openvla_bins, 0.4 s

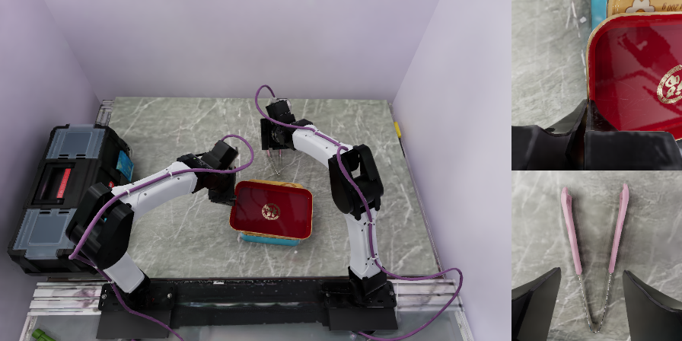R 67 -92 1125, -13 -13 98, 99 -7 12, 62. L -70 90 974, 30 23 93, 95 -5 -30, 2. Camera 979, 3 -52 -86

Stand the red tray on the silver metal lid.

128 128 128 128 128 128 172 128 128 128 127 128 128 0
